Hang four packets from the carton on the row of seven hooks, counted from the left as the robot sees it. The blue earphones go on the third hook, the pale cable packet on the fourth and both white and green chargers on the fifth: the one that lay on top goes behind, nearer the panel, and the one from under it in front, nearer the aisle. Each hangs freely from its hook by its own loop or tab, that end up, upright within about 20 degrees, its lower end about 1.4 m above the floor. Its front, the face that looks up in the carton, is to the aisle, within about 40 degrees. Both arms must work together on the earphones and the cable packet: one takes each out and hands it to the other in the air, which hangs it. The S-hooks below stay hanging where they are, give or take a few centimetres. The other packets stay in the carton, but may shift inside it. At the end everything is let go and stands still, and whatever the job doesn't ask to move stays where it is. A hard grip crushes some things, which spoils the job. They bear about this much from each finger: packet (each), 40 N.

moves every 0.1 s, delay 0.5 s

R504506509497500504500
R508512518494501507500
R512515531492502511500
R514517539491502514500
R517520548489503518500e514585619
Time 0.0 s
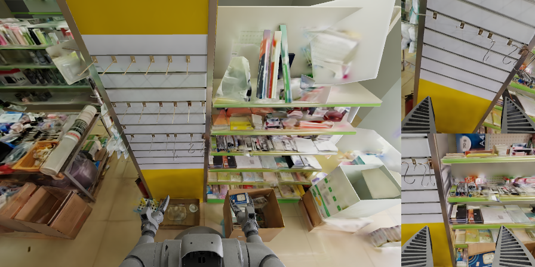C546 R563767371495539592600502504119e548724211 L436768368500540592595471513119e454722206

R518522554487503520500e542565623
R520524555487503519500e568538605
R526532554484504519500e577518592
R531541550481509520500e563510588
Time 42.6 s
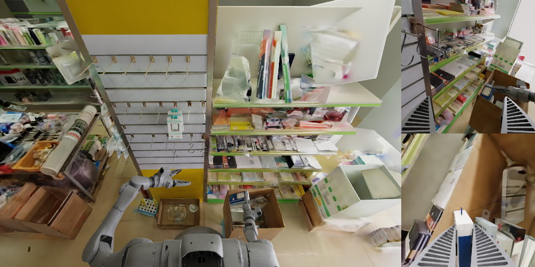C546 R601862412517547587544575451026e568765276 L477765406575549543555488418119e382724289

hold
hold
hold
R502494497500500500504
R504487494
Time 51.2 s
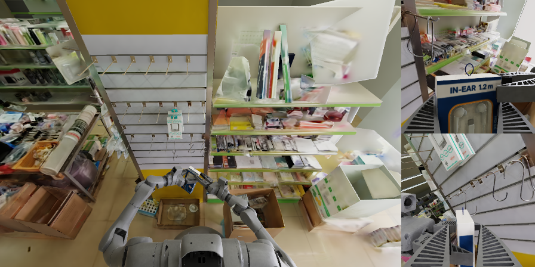C546 R496766411424503565558549565051e591758275 L493776416574549546558489420103e390734301

R519499485
R530506480498503501500
R537513479496505501500
R546529487491512504500 L493493500501499499500
R552540496487517506500 L487487500502497498500
R557548501485520508500 L478479498503496497500
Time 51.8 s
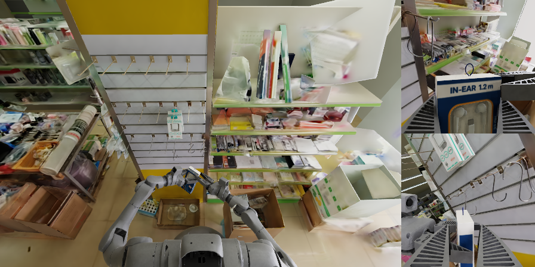C546 R499765409424503565558549565052e593757271 L493776416574549546558489420103e390734301

R559548503485521508500e476501468 L472475496504495496500
R560549503484522508500e473503473 L462468496505493496500
R558548503484521508500 L457464494506492495500
R558548503484521508500 L453462493507491495500
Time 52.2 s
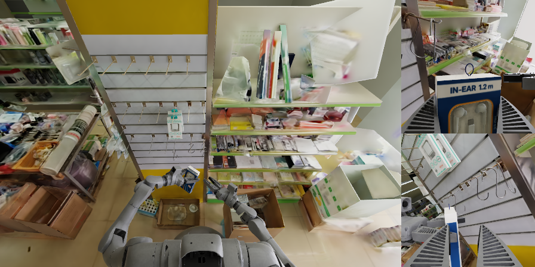C546 R517773405435506576564558550052e594753259 L490773417573548549560489421103e389733297

R558547503485521508500 L453462492506491494500
R558547503485521508500 L454461492506491494500
R559546504485521508500 L453459493507491494500
R559543506486521508500e474512511 L454458494507491494500
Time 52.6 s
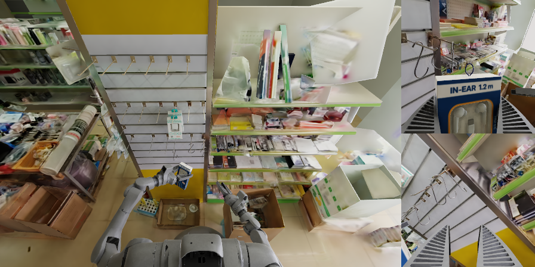C546 R539788407456515588567571521052e587753249 L477761417571540558566492425103e386732288

R558542507487521508500e474514518 L453457495507491493500
R554545507486521508500 L453454499506490494500
R554546507486520507500 L453452502505490495500
R550550508487518506500 L456451508503489497500
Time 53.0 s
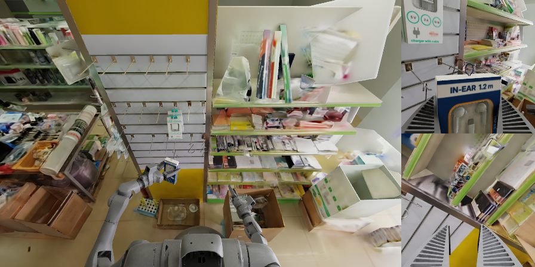C546 R563808408480532593560579486052e579755247 L455742416564528572575495435103e385731272

R544555507487517506500 L457448513501488498500e497500518
R530560506488511504500 L463444521498487500500e489491537
R518562505490506502500 L468440527496487501500
R507555504493502501500 L472443529495488503500
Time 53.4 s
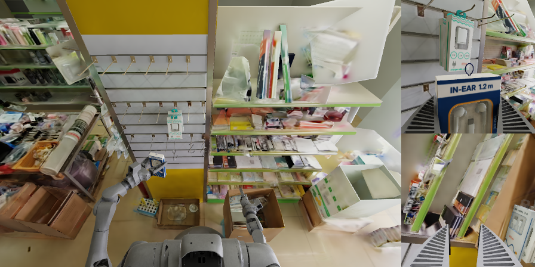C546 R587827409503550587542578454052e571760254 L435724415555516582583494445103e387733264

R502546504495501500500 L475447529495489503500
R500533504496500500500e492502527 L482462530498492502500e481450525
R499523504 L488475531500496502500e484452507
R498510504 L492495527
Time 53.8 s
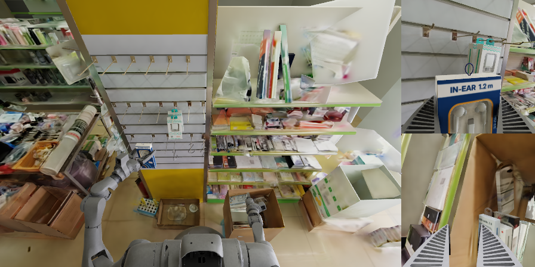C546 R603854409516567573526568432052e567764270 L417702423538518591593490463103e384728274

R498503503 L495498520501499500504
R498499503 L498496511
R498499503 L499497504e498493498
R498499502 L500497501e498493497
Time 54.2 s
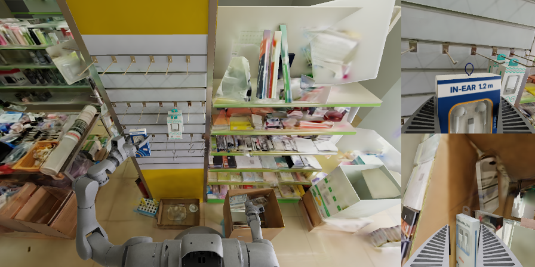C546 R604869409516571569525564428052e566765280 L411690436528524593596491474102e378716288

R498499502 L501500500
R498499502
R499499502
hold
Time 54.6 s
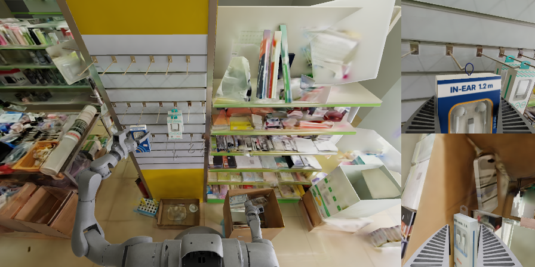C546 R604870409516571569525564428052e565765282 L410690441527523594596491475102e376710289

hold
hold
hold
hold
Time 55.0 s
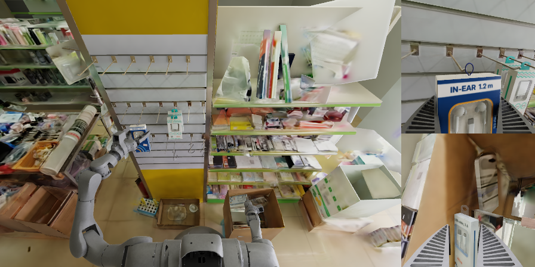C546 R604870410516571569525565428052e565765282 L410690441527523594596492475102e376708289

L500502502499501500500
L500504505498502500500
L499503506
L497500506499501500500
L499500506e498490501
L498498506
L500499505
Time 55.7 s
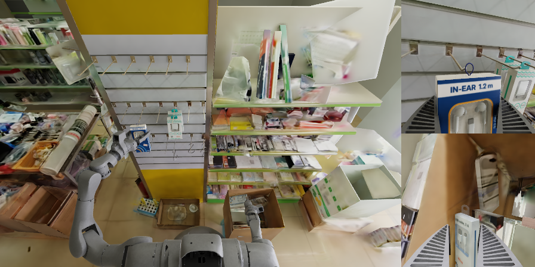C546 R604870410516571569525565428052e565765282 L410691441528524593596491473102e376708289

L500500505
L499500505
L498500505
L499499503
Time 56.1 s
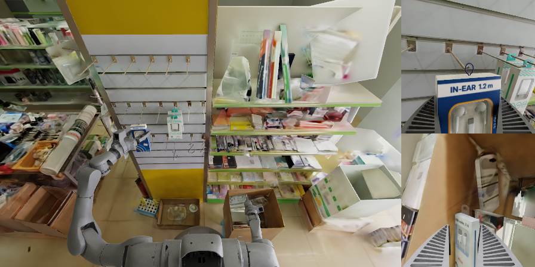C546 R604870410516571569525565428052e565765282 L410692444529526592596490472102e375704290

L499499503
L499501505
L499500504
L499499503
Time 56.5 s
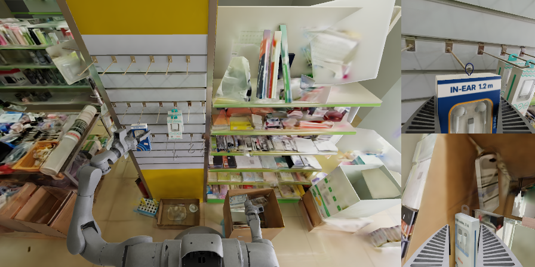C546 R604870410516571569525565428052e565765282 L410692446530526592595490472102e375703291

L499500504
L499501503
L499499502
L499498501
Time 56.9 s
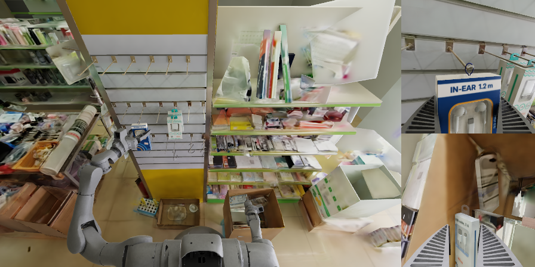C546 R604870410516571569525565428052e565765282 L409693447530526592595490472102e375703292

hold
Le501505502
Le501505502
hold
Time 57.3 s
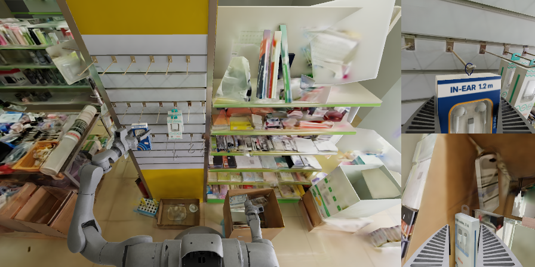C546 R604870410516571569525565428052e565765282 L409693448530526592595490472102e375703292

hold
hold
L500500503502500501500
L499500507
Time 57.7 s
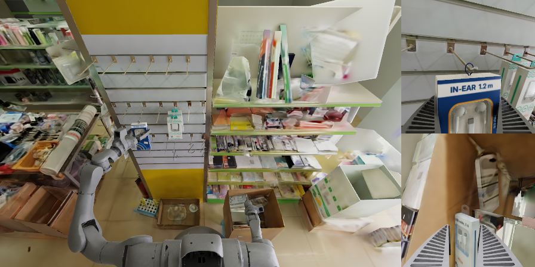C546 R604870410516571569525565428052e565765282 L409693448529525592596490472102e375703293

L500501509503500500500
L499499510503500500500
L499500510503500499500
L498499509503500500500
L499498509503500500500
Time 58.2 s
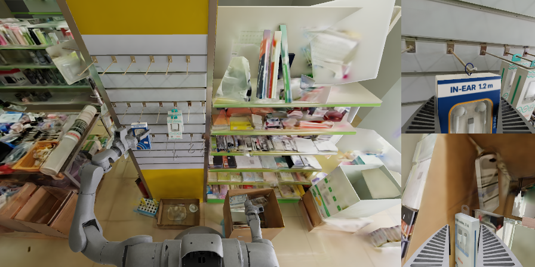C546 R604870410516571569525565428052e565765282 L409693449529525592596491472102e376704293

L499499510503500500500
L499498510504500500500
L499498510504500499500
L499500510
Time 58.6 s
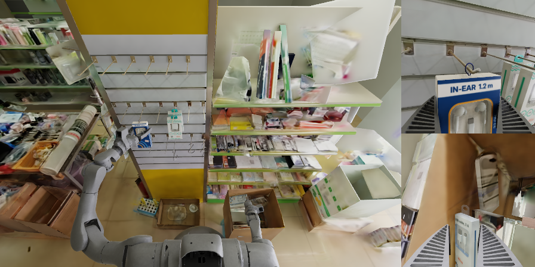C546 R604870410516571569525565428052e565765282 L409693453529521593596493471102e376705294

L498500510503500500500
L498497509504499500500
L499499509503500500500
L499501506
